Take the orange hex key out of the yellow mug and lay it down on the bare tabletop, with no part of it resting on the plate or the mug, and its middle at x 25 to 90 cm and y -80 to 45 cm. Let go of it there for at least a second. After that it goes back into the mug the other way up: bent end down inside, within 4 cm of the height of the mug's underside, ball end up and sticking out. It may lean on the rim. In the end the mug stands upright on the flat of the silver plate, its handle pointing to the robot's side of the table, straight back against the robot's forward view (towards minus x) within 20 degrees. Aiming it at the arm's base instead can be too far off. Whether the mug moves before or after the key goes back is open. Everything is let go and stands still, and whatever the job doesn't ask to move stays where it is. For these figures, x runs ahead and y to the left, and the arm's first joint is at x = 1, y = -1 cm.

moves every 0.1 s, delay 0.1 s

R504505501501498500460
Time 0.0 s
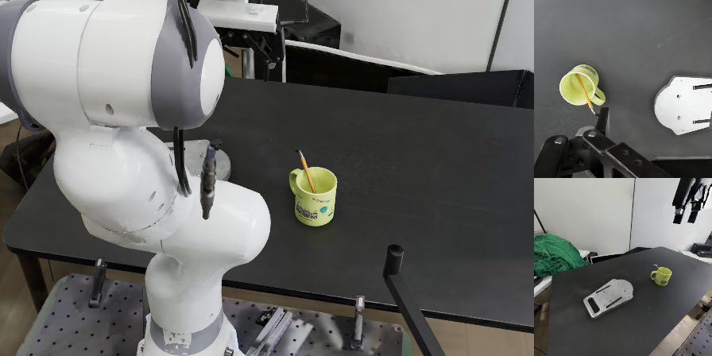C542 R489668500498600498401498516087e464584384

R508510502501495500460
R518522505503490500460
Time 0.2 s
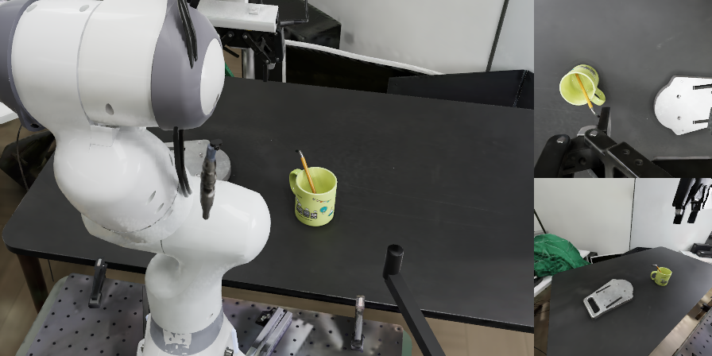C542 R489669500498600498401498515080e464584384

R527533508505485499466
R539548510506479499475
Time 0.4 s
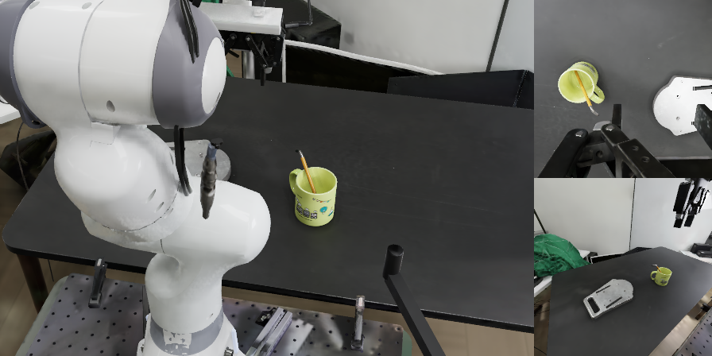C542 R491671501497600499401498511062e465583385

R546559512507475499484
R550565513508472500493
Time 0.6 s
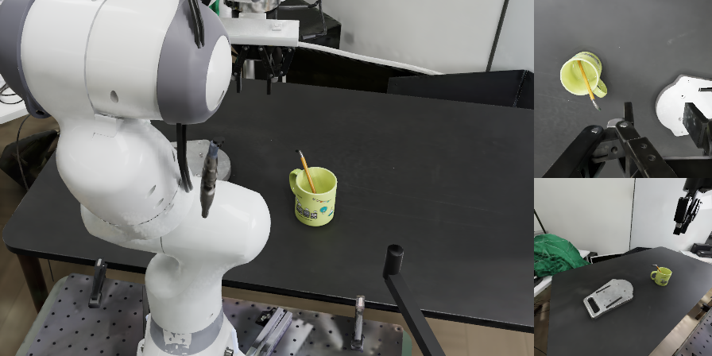C542 R496677503498600502400498501045e467582388

R551568514508470500500
R551568515508469500500
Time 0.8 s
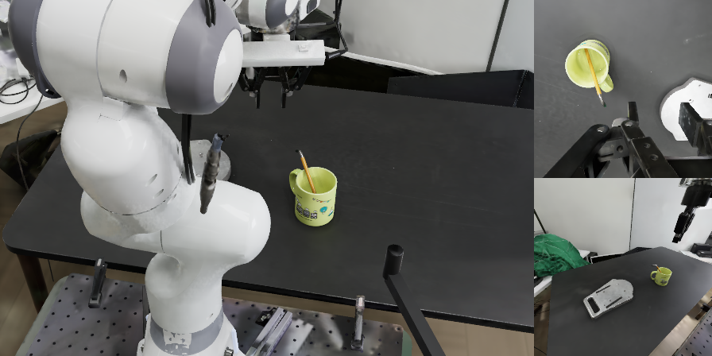C542 R504687505496600506401497487041e470581392

R550567516508469500500
R544559516507472501500
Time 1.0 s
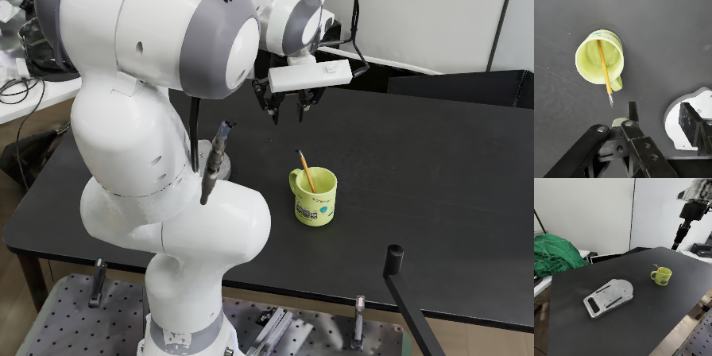C542 R511696506495599510404498472041e474580399

R539552515506475501500
R531538514504481500500
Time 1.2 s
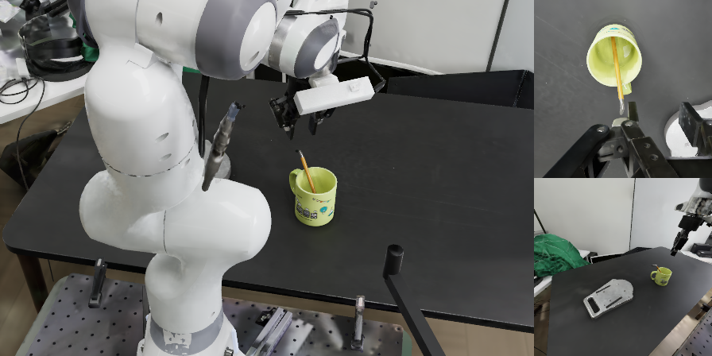C542 R517706507492599512409497459041e478579407

R525527514504486500500
R517514513503491499500
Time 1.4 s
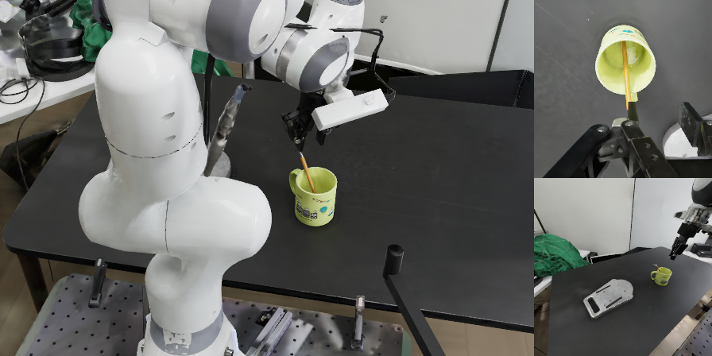C542 R521712508489599513413497451041e480579414

R511506510502495499500
R507501508502497499500
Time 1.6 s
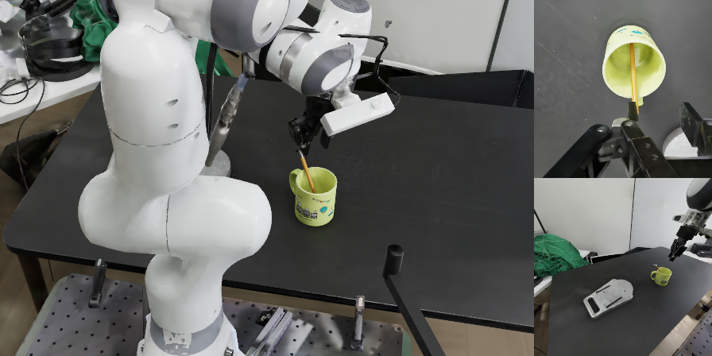C542 R523715509489598513415497447041e481580419

R504498506
R504498505
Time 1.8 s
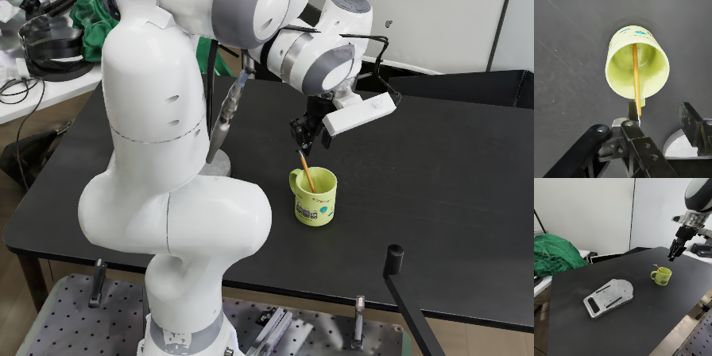C542 R524715510489599513416497446041e481580420

R504498504
R503498504
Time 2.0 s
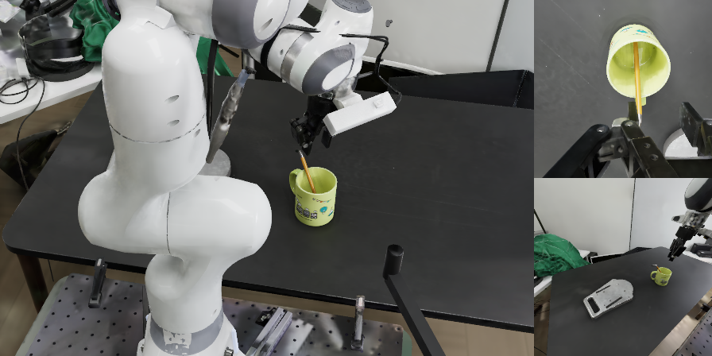C542 R524715510489598514416498446041e481580420

R502499503
hold
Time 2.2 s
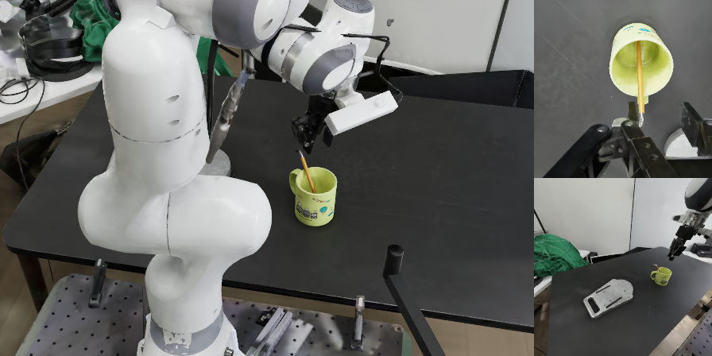C542 R525714510489598514416498446041e481580420

hold
hold
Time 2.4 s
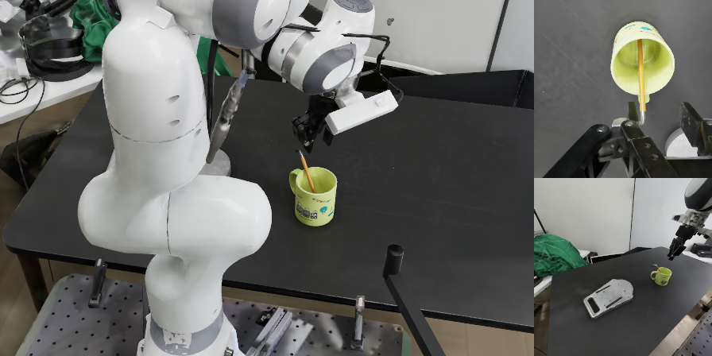C542 R525714511489598515416499445041e481580420

hold
R498506503
R497511506501500501500
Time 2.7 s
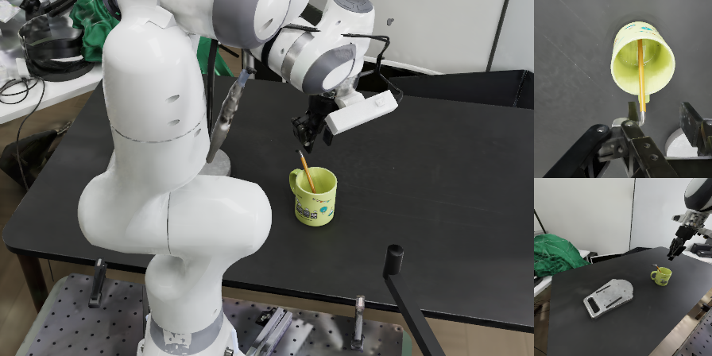C542 R525714511489598515416499445041e481580420

R493526514503500502500
R490538521504500502500
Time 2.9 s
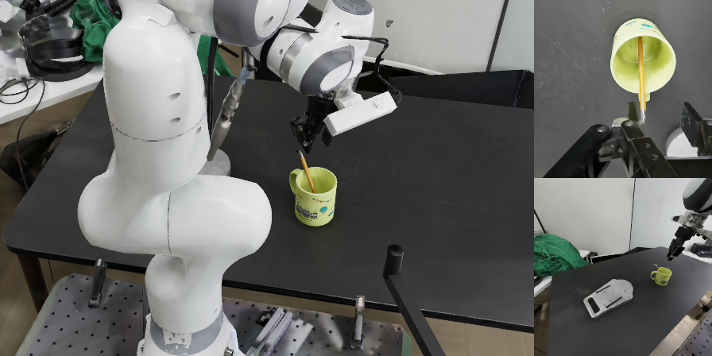C542 R524716512488598516416499446041e481580422

R490546524503500502500
R491550524502499501500
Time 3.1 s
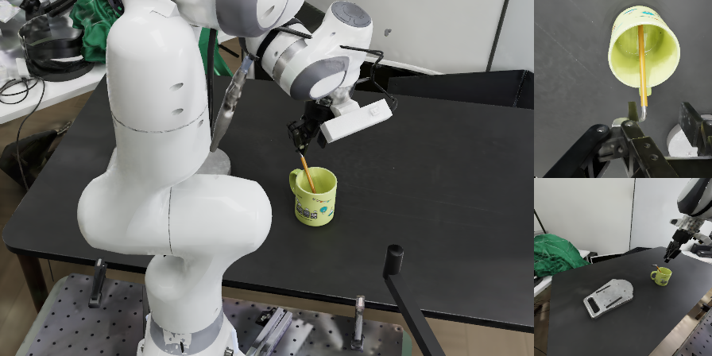C542 R522719514486597519416499446041e481581426

R494542521500499500491
R496533517500499499491
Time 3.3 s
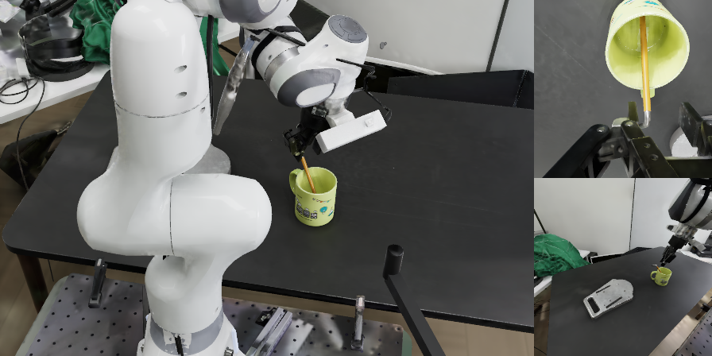C542 R520725517485596522416499446041e480583434

R498519512499499499460
R498509508500499500467
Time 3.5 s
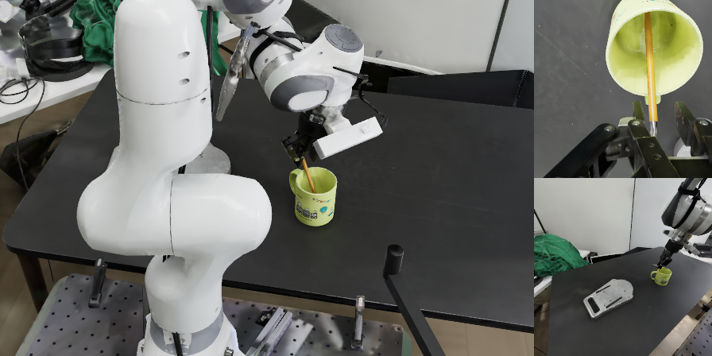C542 R519731520485597521416499446032e479585442

R499502505500500500470
R498499503501500501479
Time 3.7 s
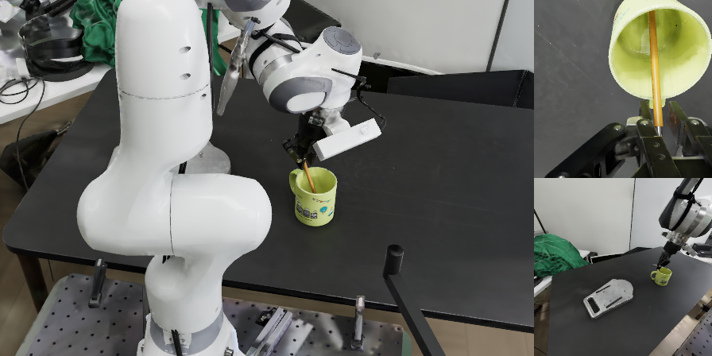C542 R520734521486597520416499445016e479587445

R497498502501500501488
R497499501501500501493
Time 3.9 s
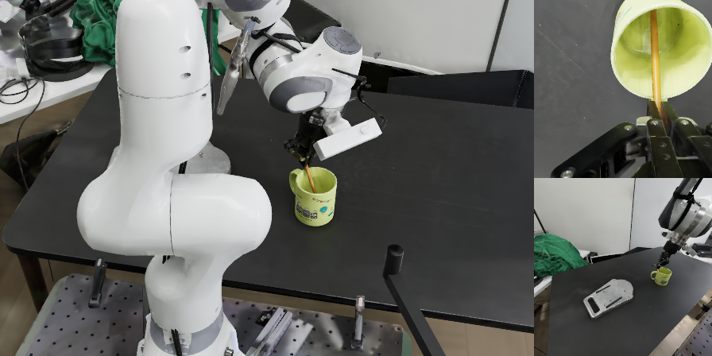C542 R520734521486597520416499445007e479587446

R495493503499500500493
R494488505497500499493
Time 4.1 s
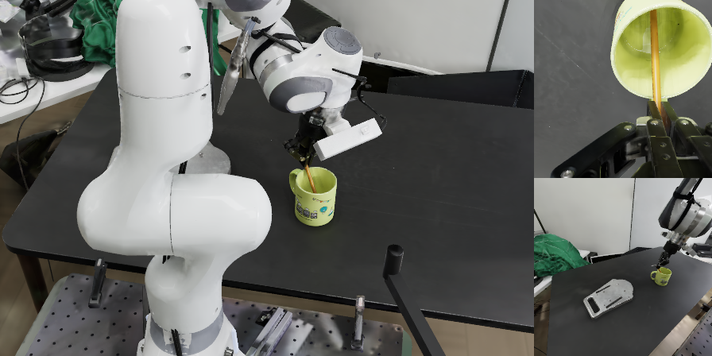C542 R520734521486597521416499445007e479587446

R490473511493500496493
R486459516489501494493
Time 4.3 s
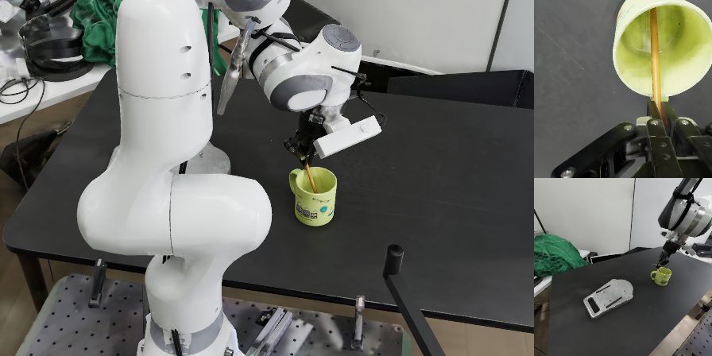C542 R520733522487597519417500445007e479587445

R481445520486501492493
R479438519484502492493
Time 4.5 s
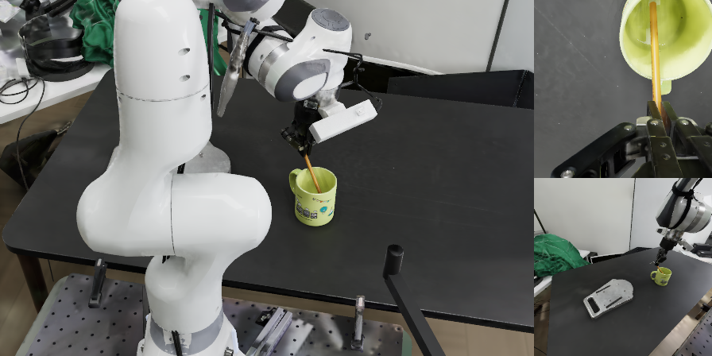C542 R519728526492599513417501444007e478586443

R482443515484502492493
R488453511485502492493
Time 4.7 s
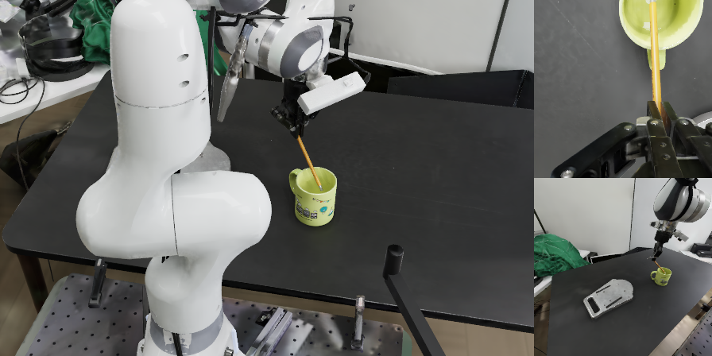C542 R515722530495600508418501443007e477584440

R489477513486496487493
R488499518486490483493
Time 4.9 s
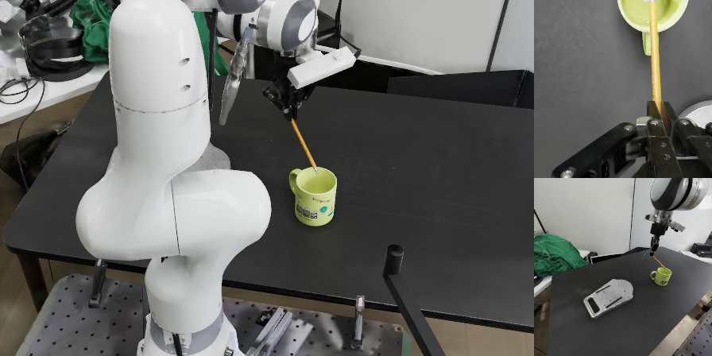C542 R512713534500600501419501442007e476583438

R481527527487483477493
R477548536488477472493
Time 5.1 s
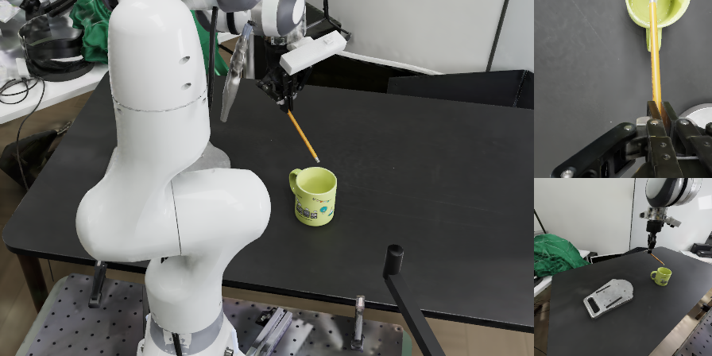C542 R509711537507600497423504436007e474584440

R477565540491476471493
R480574544495476471493
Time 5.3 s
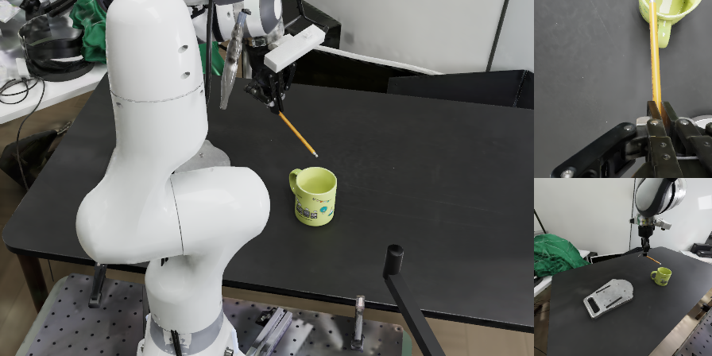C542 R506715540517598494430508429007e471586445

R488580538498481476493
R495582531500485480493
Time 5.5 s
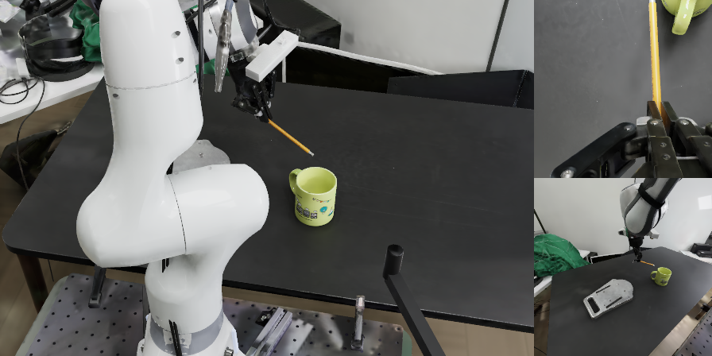C542 R499728547533594495445516418007e464593457

R503573523501491485493
R507563518501494489493
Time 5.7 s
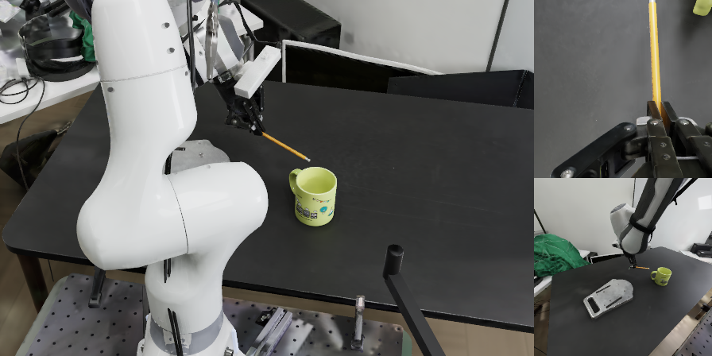C542 R497738550540592498452519414007e459599464

R509543514501497492493
R510527511502499494493
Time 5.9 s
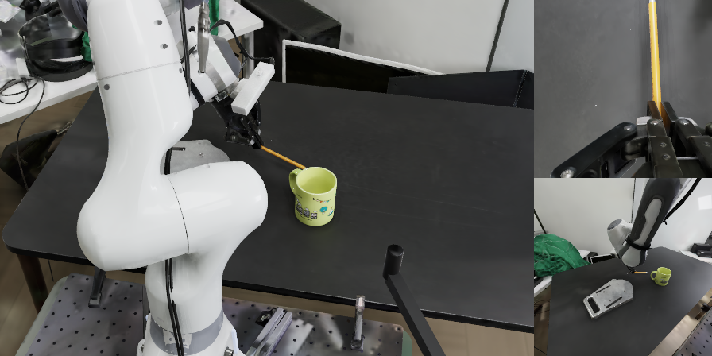C542 R496751552545589499457521412007e455607471

R508512509502500495493
R507503506502500496493
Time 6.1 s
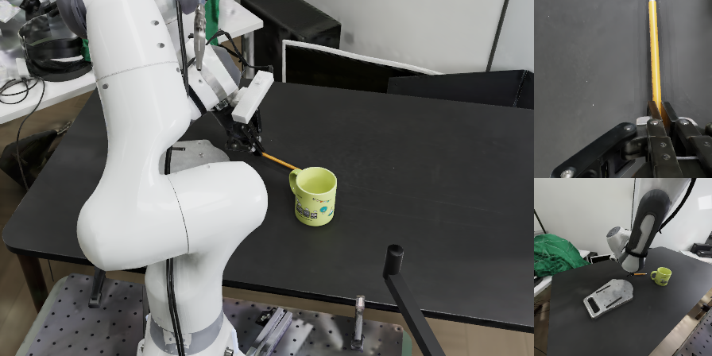C542 R497755553546589500458521412007e453611474

R507499503501500497493
R507499501501501497493
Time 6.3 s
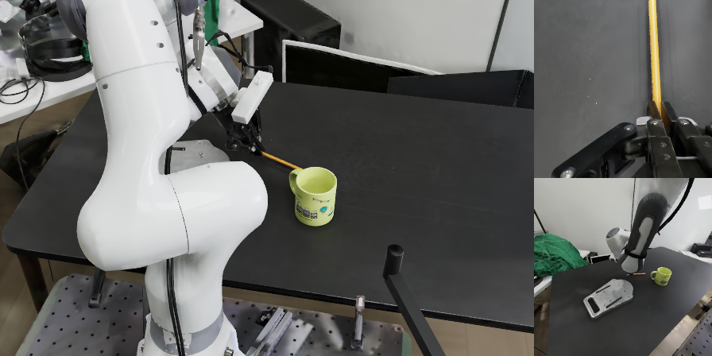C542 R497756554547588500458522412007e453612475

R507499501501501497493
R507499500501501497493
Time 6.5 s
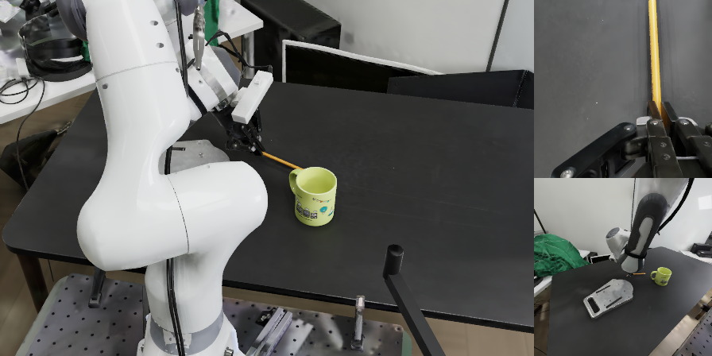C542 R497756554547588501459522412007e453612475

R507499500
R506499500
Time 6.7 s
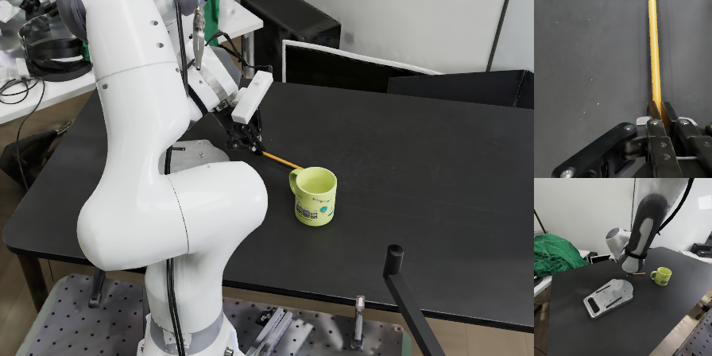C542 R497756554548588501459523412007e453612475

R504500500
hold
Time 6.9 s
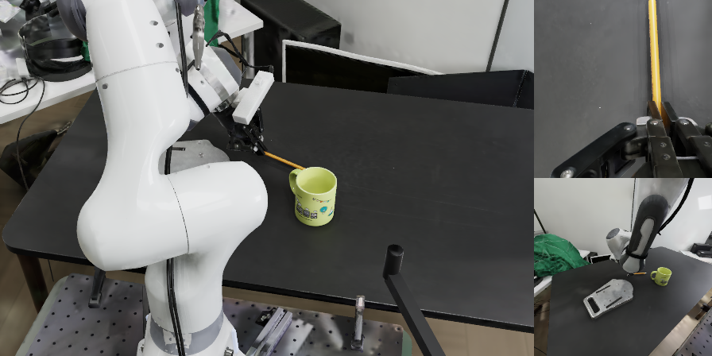C542 R498756554548587501458524412007e453613475

hold
hold
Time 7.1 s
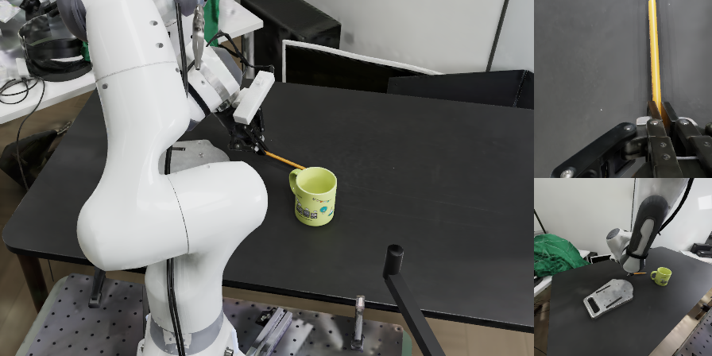C542 R499756555549587501458524412007e453613475

hold
R499500499500500500535
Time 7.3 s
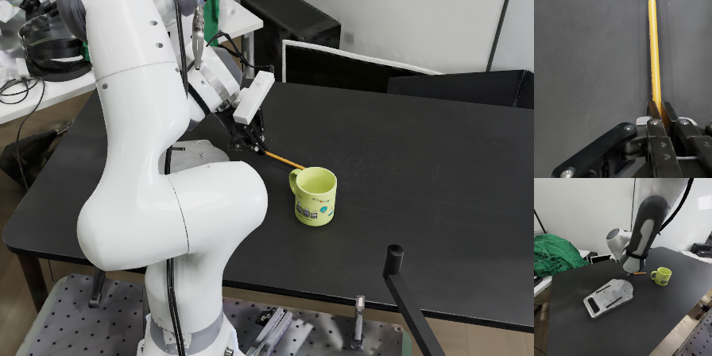C542 R499756555549587501458524412007e453613475

R499501499500500500535
R499501499500500500534
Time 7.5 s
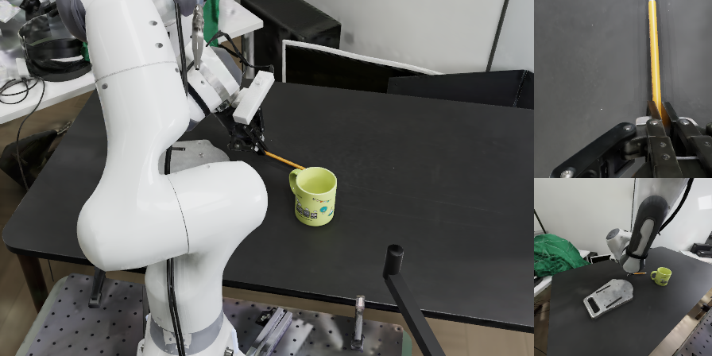C542 R499756555549587501458524412012e453613475

R500501499500500500525
R501493499500501501517
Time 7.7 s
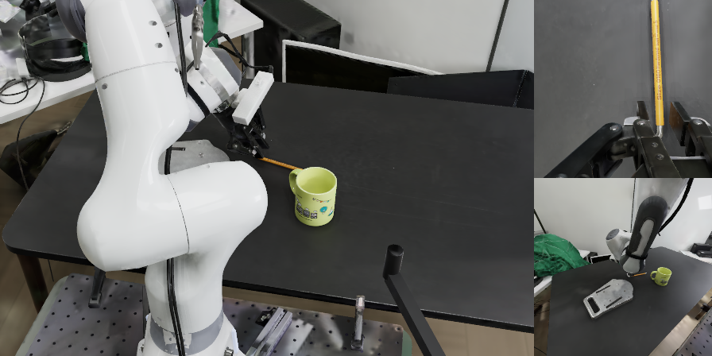C542 R498756554549587501458524412029e453613475

R501485498500503502508
R502465495500507505500
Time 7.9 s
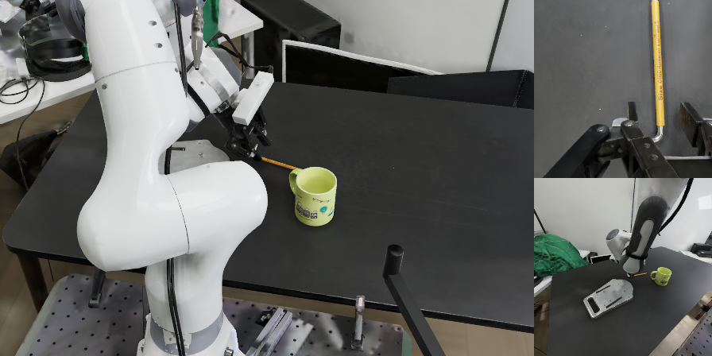C542 R499756555549587501458524412042e453613475

R501447490499511507500
R504430480499517512500
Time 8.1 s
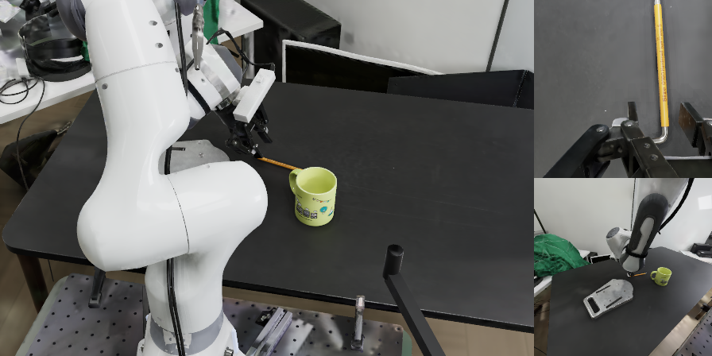C542 R499755555549587501457525413042e453612475

R504420471499521515500
R509431449501527521500
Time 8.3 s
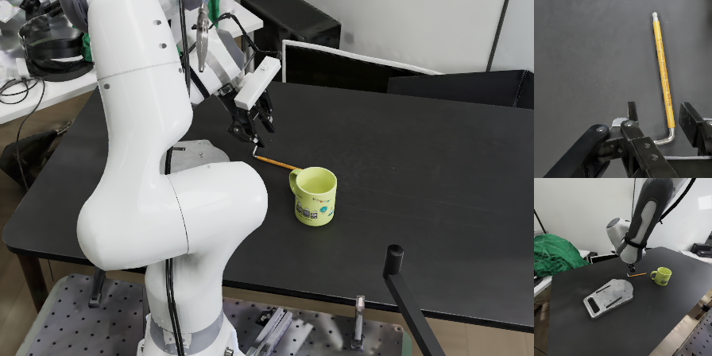C542 R502744555546589497447525419042e457606470

R512446431503531525500
R517466413506536527500
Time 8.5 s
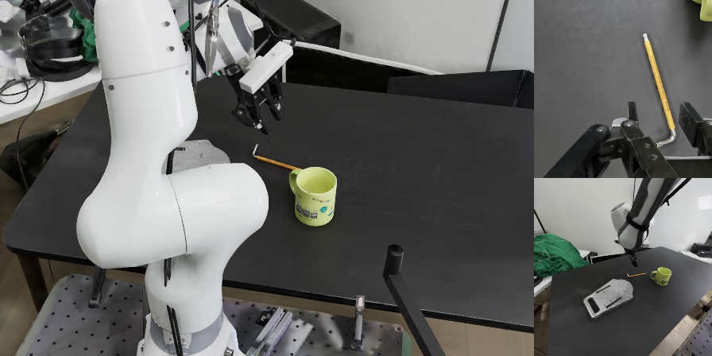C542 R504736553541591494438523425042e460601466

R519480404509538528500
R516487407511537525500
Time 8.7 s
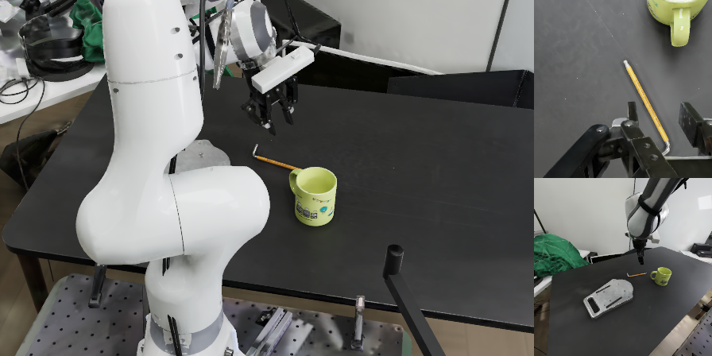C542 R510729540526596489419515444042e468593457

R512489417514534522500
R504490437514525516500
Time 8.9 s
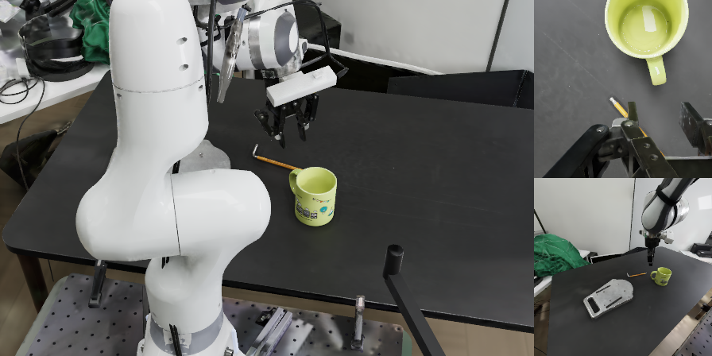C542 R515729528513599489408508462042e474588449

R497491455512518512500
R490492474509510508500
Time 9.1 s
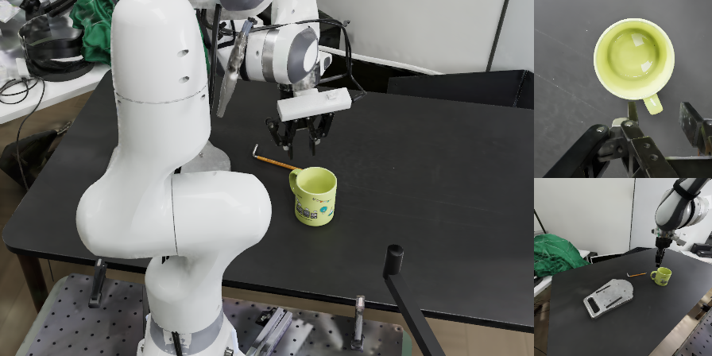C542 R518728520506599492404504474042e477585443

R488493487506504506500
R489494495505501504500
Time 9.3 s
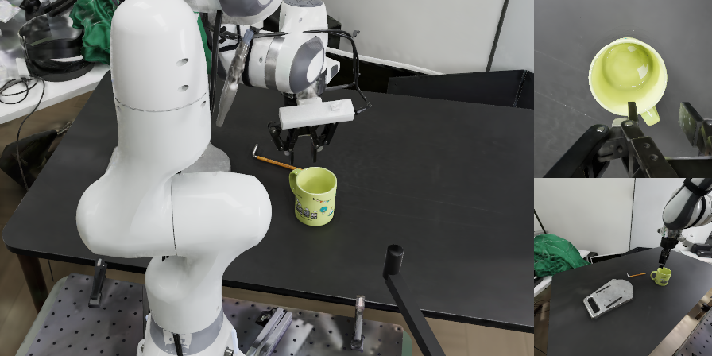C542 R518727514502600496402501481042e478583438

R492495497504500503500
R493495498504500502500
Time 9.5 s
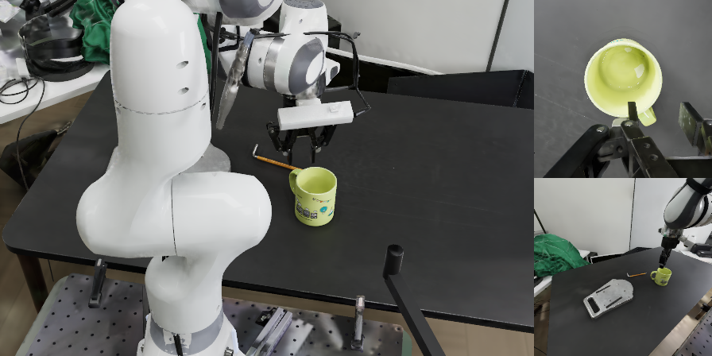C542 R518727514501600496402500482042e478583436

R493495498504500502500
R493495498503499502500
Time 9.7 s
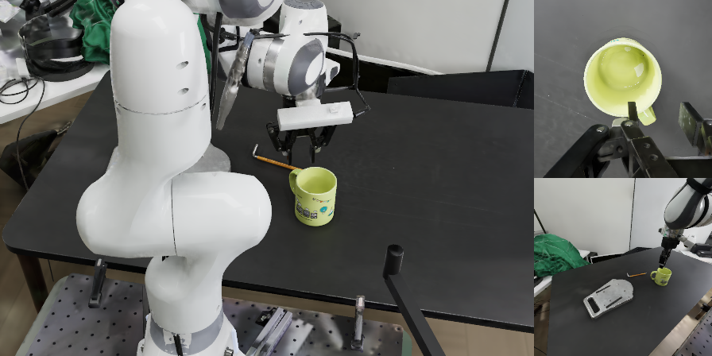C542 R518727514501600497402500483042e478583436

R495496498502499502500
R497497499
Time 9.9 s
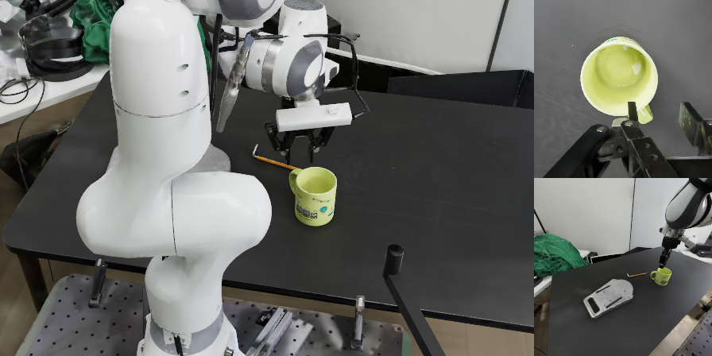C542 R516727514500600499401499483042e479582434

hold
hold
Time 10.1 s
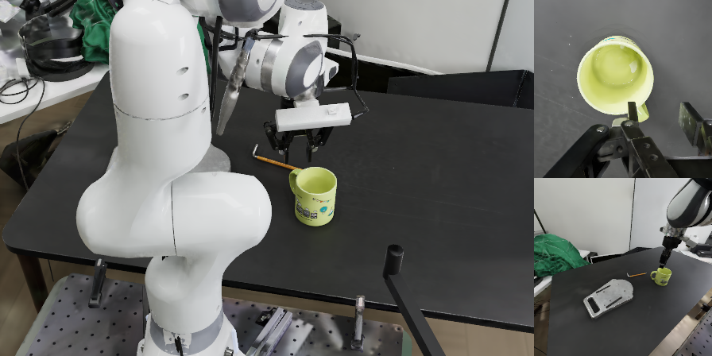C542 R516726513499600500402499483042e479582433

hold
R501502501
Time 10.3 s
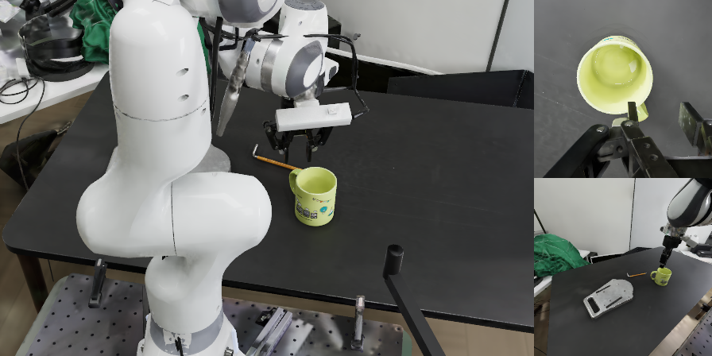C542 R516726513499600500402499482042e479582433

R501502501
R501502501
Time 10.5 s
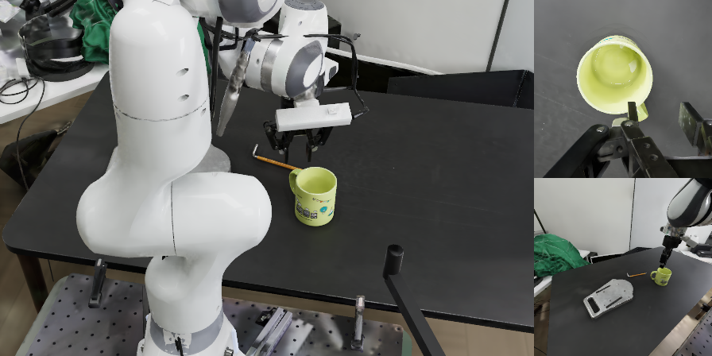C542 R516726513499600500402499482042e479582433

R502502500
R502502500
R502502500
R501502501
R501502501
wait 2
